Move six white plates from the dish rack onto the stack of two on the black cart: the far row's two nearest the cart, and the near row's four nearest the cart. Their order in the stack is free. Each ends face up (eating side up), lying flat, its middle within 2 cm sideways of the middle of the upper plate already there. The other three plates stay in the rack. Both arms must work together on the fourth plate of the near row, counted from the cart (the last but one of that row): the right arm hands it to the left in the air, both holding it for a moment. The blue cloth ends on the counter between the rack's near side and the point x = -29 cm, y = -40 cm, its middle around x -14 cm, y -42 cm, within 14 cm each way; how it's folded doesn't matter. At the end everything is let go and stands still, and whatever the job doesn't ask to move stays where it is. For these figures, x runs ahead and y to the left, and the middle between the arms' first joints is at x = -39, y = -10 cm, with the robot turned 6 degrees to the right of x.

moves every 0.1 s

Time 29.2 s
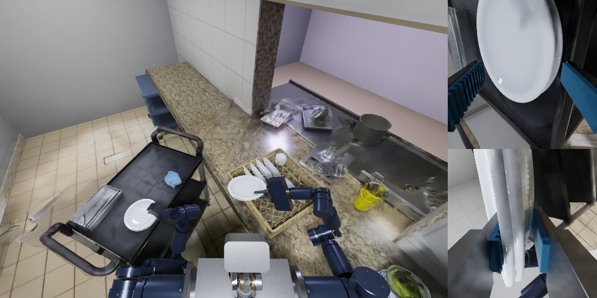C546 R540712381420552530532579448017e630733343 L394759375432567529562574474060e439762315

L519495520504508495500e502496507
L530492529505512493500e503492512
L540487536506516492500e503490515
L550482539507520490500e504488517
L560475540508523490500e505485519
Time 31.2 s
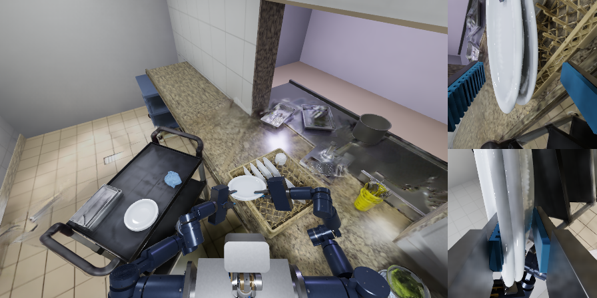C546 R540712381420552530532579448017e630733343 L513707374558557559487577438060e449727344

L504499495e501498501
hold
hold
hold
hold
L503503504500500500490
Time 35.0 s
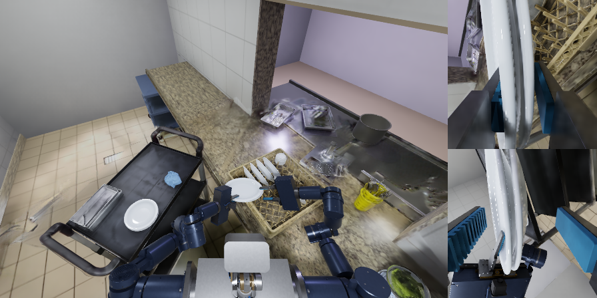C546 R547706378420551530532580449056e627732344 L516709375558556559486578439017e444726346

hold
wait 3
L497501504499498500490e499501500
L490505513499494499490e497505499
L479510525498488499490e493510498
L466516536497483499490e491514496
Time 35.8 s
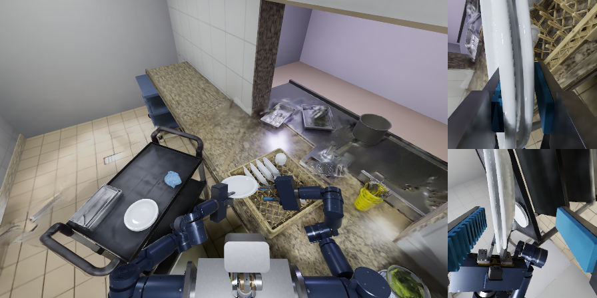C546 R547706378420551530532580449056e627732344 L510712383551557565496577436017e442729346

L453521543496478499490e488518495
L440529545495473500490e486521493
L428534543495470502490e484523491
L418539538496468503490e482525489
L408543529496466504490e480527486
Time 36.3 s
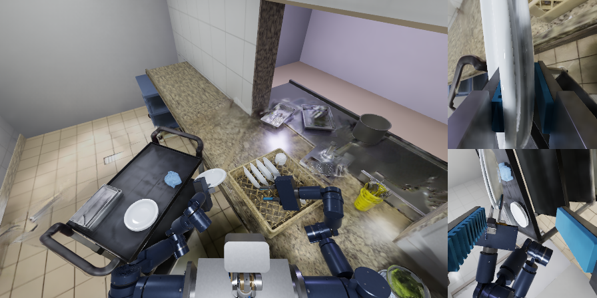C546 R547706378420551530532580449056e627732344 L472729405509563577529572437017e434741341

L400545517495464506490e480527484
L398542504496465509490e480525483
L399539491497465511490e479525481
L402534479497466512490e479523480
L409527470497469513490e480521480
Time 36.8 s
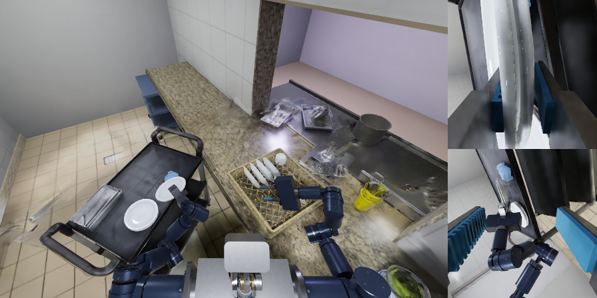C546 R547706378420551530532580449056e627732344 L423748405455564563550576458017e424753332

L417520463498470514490e481519479
L430513460499474514490e483516480
L440508460499477514490e484514481
L453504464499481512490e486511484
L464500468500485510490e489509486
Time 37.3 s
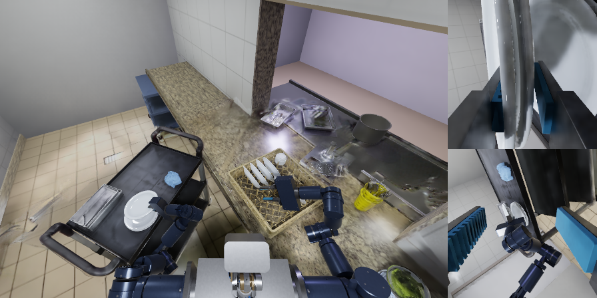C546 R547706378420551530532580449056e627732344 L385755383417547529543588480017e415762322

L475499476500489508490e492507489
L487500487500494505490e495503494
L495500495e497501498
hold
hold
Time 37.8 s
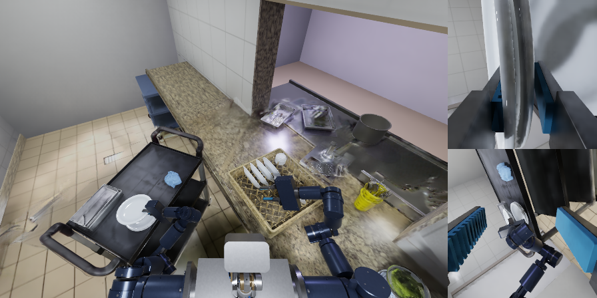C546 R547706378420551530532580449056e627732344 L380755378412542523538591483017e413763320

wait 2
R503501503498503500500e500501499
R511506511493509502500e499505498
R521512520488516504500e498510495
R531519527483522505500e497514493
R540526530478527506500e497516491
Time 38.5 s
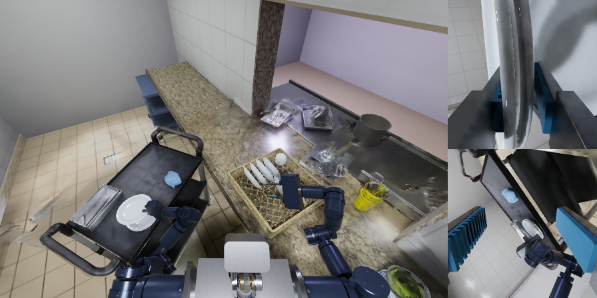C546 R558712388426554541509567426056e626737341 L380755378412542522538591483017e413763320

R547532529475532508500e497518489
R551538526474535509500e496519488
R554543520473535509500e496519487
R553543512474534509500e496517488
R548542505476531509500e496516488
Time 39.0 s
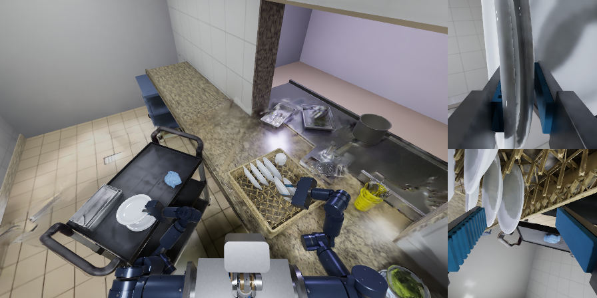C546 R586733399447567552446521418056e624746335 L380755378412542522538591483017e413763320

R541538500480527508500e496514489
R530528497485520505500e497510492
R517516497491512503500e499505496
R506506499497504501500e500502498
hold
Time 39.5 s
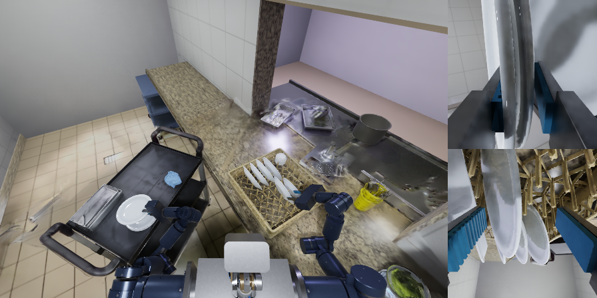C546 R597744398455573551426502433056e623750332 L380755378412542522538591483017e413763320

hold
hold
hold
R498504503500500500475 L500506501
R496508506500500500475 L499512501
R496510507500500500491 L499514501e514509485
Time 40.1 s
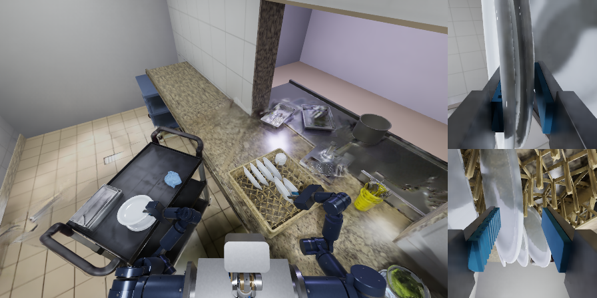C546 R597746400455573551426501433033e623751331 L380758379412541523538591484017e413764318

R496510507e507505493 L499514501e519509484
R496510507e507505494 L499514501
R496510507 L499514501
R496510507 L499514501499500499490
R496509506 L499512501e513505489
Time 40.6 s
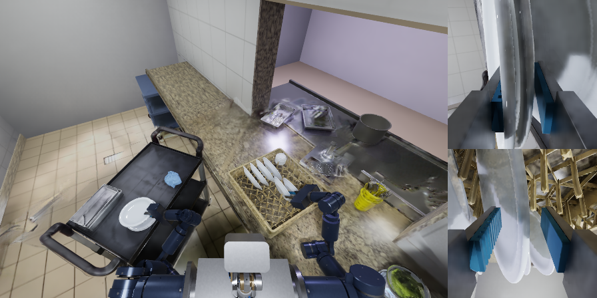C546 R594751404455573551426501433032e624753328 L379765379412542522539590483017e418767312

R497507505 L499510501e514505489
R497506505 L500509500
R499504503500500500468 L500505500500500500520
R500501500500500500468 L500501500500500500520
R500500500500500500486 L500500500500500500511
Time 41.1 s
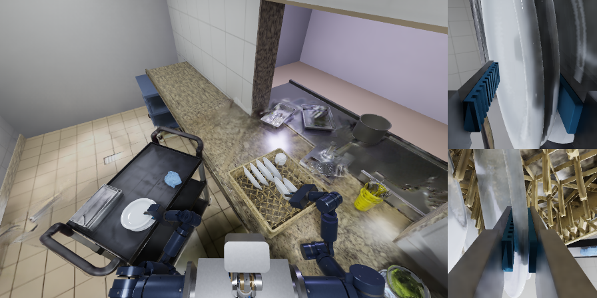C546 R593753405455573551426501433008e623754328 L379768379412542522539590483037e421768309

R500500500500500500493
R500500500500500500493
R500500500500500500493
R498494499 L501500500499500497500
R496489498501500500493 L501500500499500494500
R496487498 L501500500499500494500
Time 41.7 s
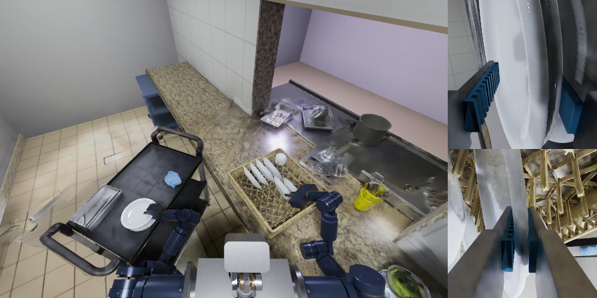C546 R593752404455574551426501433008e623753328 L379767380414546522543589482037e421768310

R496486498502499500493 L502500500499500494500e512498502
R496486498 L502499500499500494500e515497502
R495487498501500501493 L502499500498500494500
R497490499 L501500500499500496500
R497490499 L506498499500500496500
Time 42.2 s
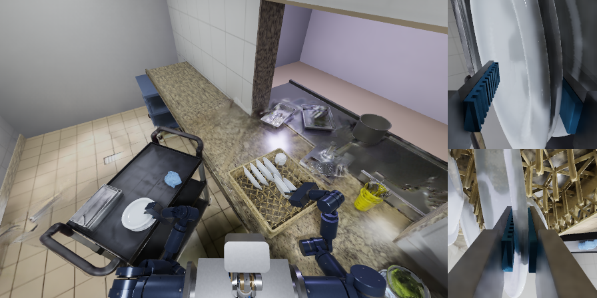C546 R591745403455572552426502433008e622750332 L380767380419555521552583480037e427766312

R496488498501499501493 L511496497499500495500
R496486497e505495504 L512495497498500494500e520493506
R496487498502500500493e507494504 L512495497498500494500e521493505
R497487498 L512495498499500494500
R497489498501499501493 L510496498499500495500
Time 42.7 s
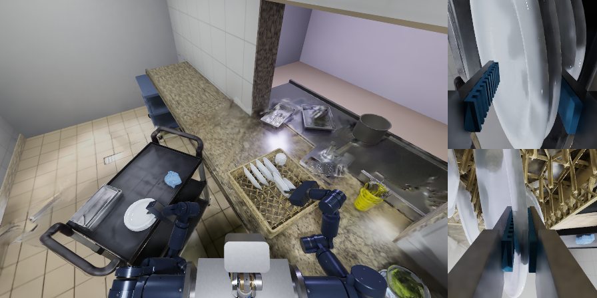C546 R589739402454571553427503432008e623748334 L386765378425563520559577478037e433763315

R497490499 L509496498499500496500
R496489498 L507494498
R496487498502500500493e507493505 L506492498e512495502
R496486498e510493504 L506491499e513495502
R496487498501499500493 L507490499
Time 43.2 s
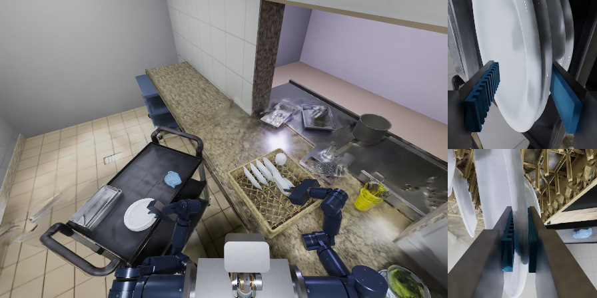C546 R587732401453569554427504432008e624744337 L390761377427566519562575477037e438760318

R496487498 L506490498
R496486498501499501493 L506490499
R497490498e509494503 L504494499
R499496499e510498500 L502498499
L500500500
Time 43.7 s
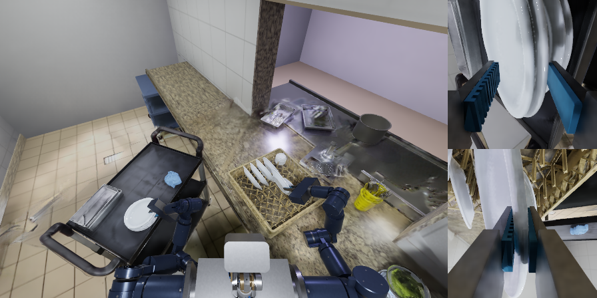C546 R585727400451568554428504431008e627741339 L392757377427566519562575477037e440759320

hold
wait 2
L499503501500500499500
L497506501500500497500
L496506501
L498504501500500498500
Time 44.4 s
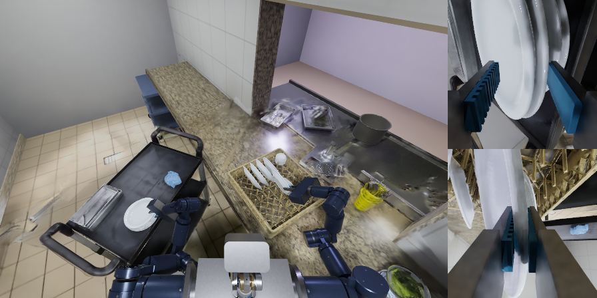C546 R585727400451568554428504431008e627741339 L391759377429568519564573477037e440759320

L498504501
L497505501499500499500
L497505501499500498500
L498504501e504499499
L498503501e504499499
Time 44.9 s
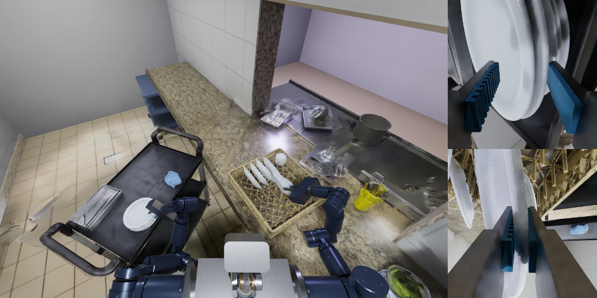C546 R585727400451568554428504431008e626741339 L390761377431570518567571476037e440759319

L498503500500500499500
L499502500
L498502501
L498502501499500499500
L498502501
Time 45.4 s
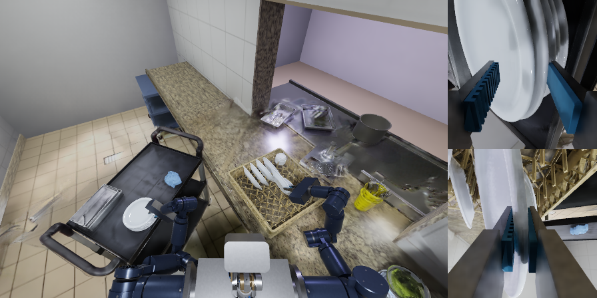C546 R585727400451568554428504431008e627741339 L389763378433572517568569476037e440759319

L498501501
L498501501500500499500
L498502501
L498502501
L499501501500500499500
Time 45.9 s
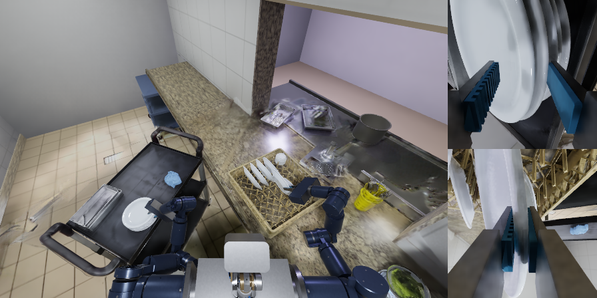C546 R585727400451568554428504431008e627741339 L388764378434573517569568475037e439758320

L499501501
L498502500
L498502500
L498501501500500499500
hold
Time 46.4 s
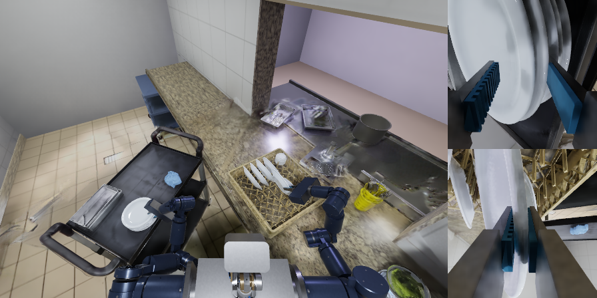C546 R585727400451568554428504431008e627741339 L388764378435574517569568475037e439758320

hold
hold
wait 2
L505501499
L509502498
L508502498
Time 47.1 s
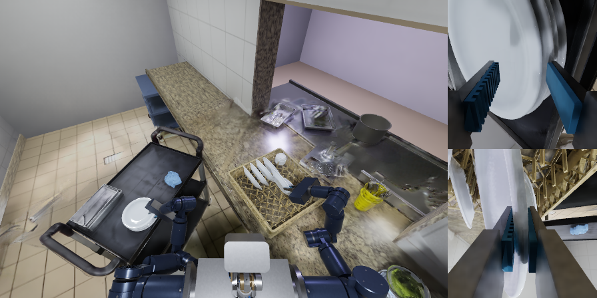C546 R585727400451568554428504431008e627741339 L389764378434573518569568476037e440758320

L509498497
L510494497
L508491498
L505488499
L503487499
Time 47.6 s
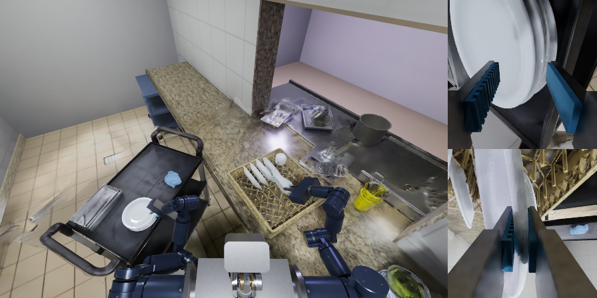C546 R585727400451568554428504431008e627741339 L393760377434573517569568475037e442757321

L504487499
L504487500
L502493500
hold
hold
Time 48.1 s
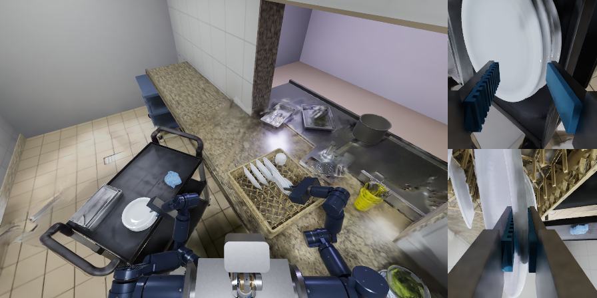C546 R585727400451568554428504431008e627740339 L394756377434573518569568476037e443754324

hold
R498498501503499498493e501500500
R492491504508495495493e505498500
R484484507515490490493e510494502
R475480507521486485493e514491502
R465480505524482482493e516489502
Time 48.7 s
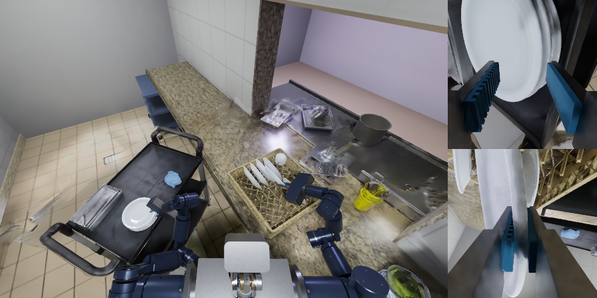C546 R576720403452561563445535424008e631738340 L394756377434573518569568476037e443754324

R458486499525479480493e517487502
R453492493525476479493e518487501
R450501486524474479493e517486501
R452512480520475480493e515488501
R459519478517477482493e513489500
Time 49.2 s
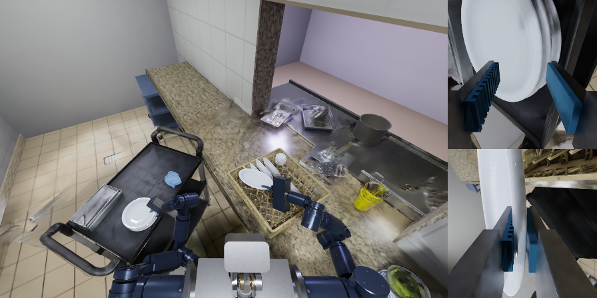C546 R549721395444553563503578437007e639731341 L394756377434573518569568476037e443754324

R466521478513480485493e512491500
R476519482508485489494e508493500
R487512489505491494494e505497499
R496505496502497498494e503500499
hold
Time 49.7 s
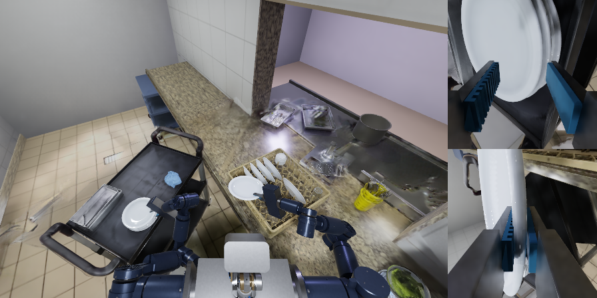C546 R541727389439554558525582449007e643728341 L394756377434573518569568476037e443754324

hold
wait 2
L503499504500502499500e500499501
L511497514502507498500e501497503
L523493527505513496500e501496504
L535489537506520495500e502494507
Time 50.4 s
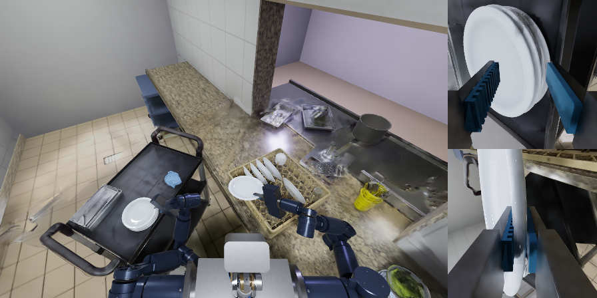C546 R541727389439554558525583449007e643728341 L401754384441575529568566468037e444753325

L549484544507526495500e503493508
L563478546508530494500e503491509
L577472544509534495500e504490510
L589468536510537496500e504490510
L597465524510539497500e504489510
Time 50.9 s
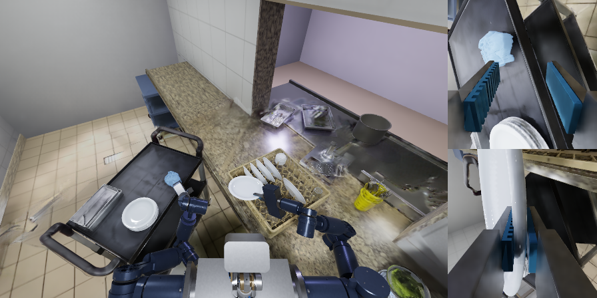C546 R541727389439554558525583449007e643728341 L442740406480571567545568442037e446748330

L600465510509540498500e505488510
L602465495508540500500e506488509
L599468480508539501500e506488509
L592473469508537502500e505489508
L580480461506534503500e504490506
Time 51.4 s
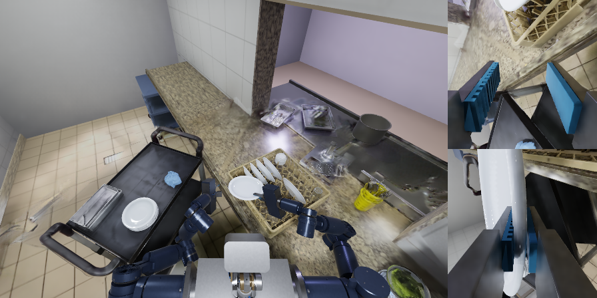C546 R541727389439554558525583449007e643728341 L494724397533561572498577436037e448742334

L564486459505529503500e504491505
L549491462504523503500e503493504
L534495469503517503500e503494503
L519497482502510502500e502497502
L507499493500504500500e500499501
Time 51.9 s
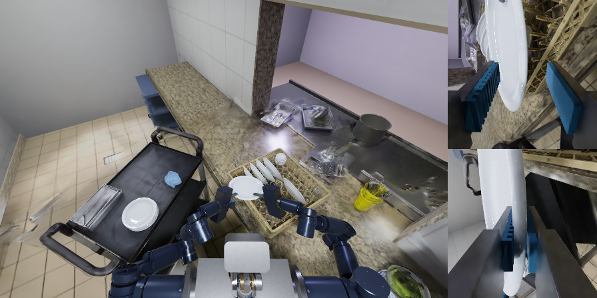C546 R541727389439554558525583449007e643728341 L514720381553559561474580446037e450739336

L502499499
L500500500
hold
hold
L503503504500499500495
L506506508500499501495
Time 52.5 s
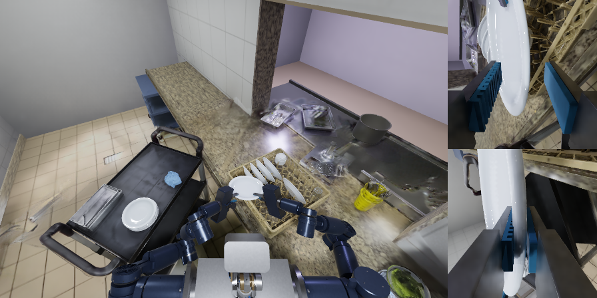C546 R541727389439554558525583449007e642729340 L516720382554559561474580446033e449739336

Re488515497 L507508509
Re485518496 L507508508e490500505
R497501498 L507508509500499500500e489499506
L507507509
Re487515496 L506507508500499500500
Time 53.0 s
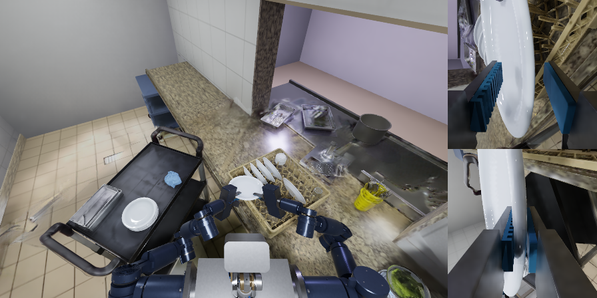C546 R541727389439554558525583450007e639732340 L520725387553559561474580446032e446740338

Re484518495 L503504504
L503503503
L504504505500499500500
L502503503500499501467
Re491510496 L500501501500500500467e497498503
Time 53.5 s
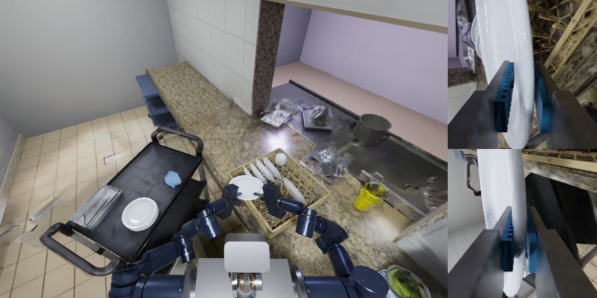C546 R541727389439554558525583450008e636735339 L521727389551559562474580445014e446740337

Re492509497 L500500500500500500485
L500500500500500500492
L500500500500500500492
L500500500500500500492
hold
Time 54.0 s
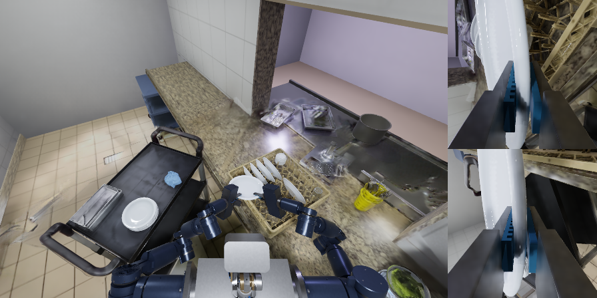C546 R541727389439554558525583449008e634736339 L521727389551559562475579445008e446740338

hold
hold
hold
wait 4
R500501500500500500533
R500501500500500500533
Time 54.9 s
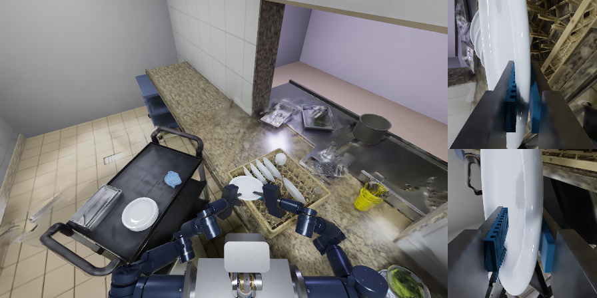C546 R541727389439554558525583450021e634737339 L521727389551560562475579445007e446740338

R500500500499500501519
hold
hold
hold
R504497496 L497497496
R508493493 L494493492
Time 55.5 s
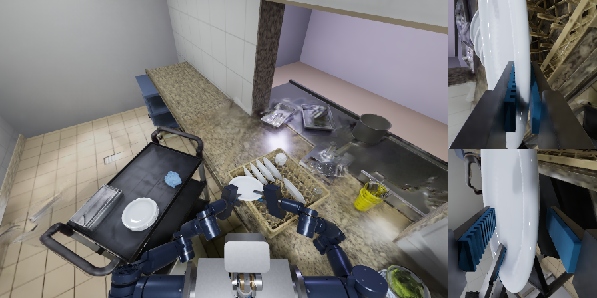C546 R541726388438553558525583450040e634737338 L520726388551560562474579445007e446739338

R508492493 L493492491
R508492492e493504499 L493491491
R508492492e490506499 L493491492
R508493492 L493492492
R505495494 L495494494
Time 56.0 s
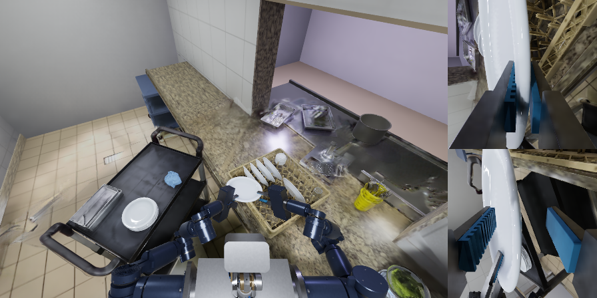C546 R546722384438553558525583450040e633737339 L516722384551560562474579445007e447738339

R502497498 L498497497e496496505
Re495503499 Le495497504
Re495504499
hold
hold
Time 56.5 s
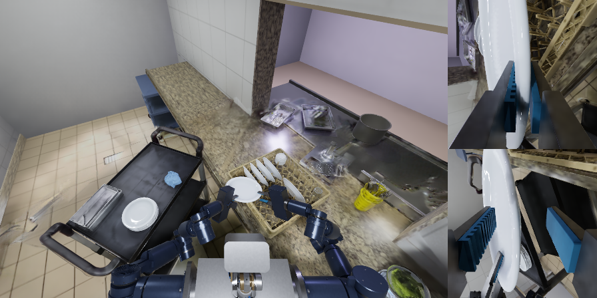C546 R546721383438553558525583450040e632738339 L516722383551560562474579445007e446737340

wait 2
L496502504500498500493e499501500
L484506513499493500493e495505499
L467513524498486499493e491510497
L450520532497479499493e487515495
L433527536496473500493e483518493
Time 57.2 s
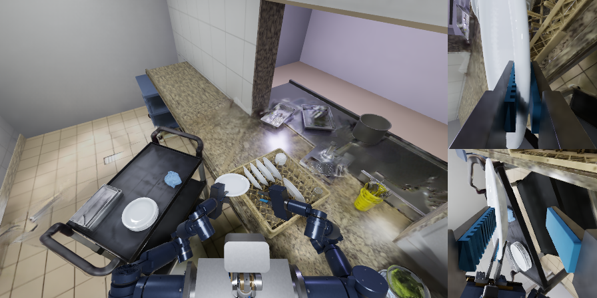C546 R546721383438553558525583450040e632738339 L499728394535561571490578438007e441742338

L419532534496469501493e480520491
L404535528496465501493e477523488
L396535518497463502493e476523486
L389535506498461504493e474523484
L388531492499461506493e473523482
